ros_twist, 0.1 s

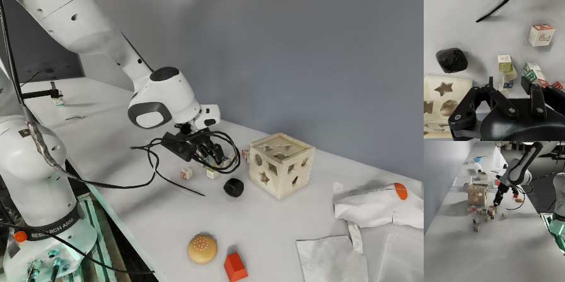R 464 -69 75, 43 7 -90, -13 99 1, 63. Camera 109 -574 460, 51 73 -46, 81 -59 -4

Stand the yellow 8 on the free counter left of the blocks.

twist: {linear: {x: 0.001, y: -0.002, z: -0.015}, angular: {x: 0.00, y: 0.00, z: 0.00}}
gripper: {position: 0.062}
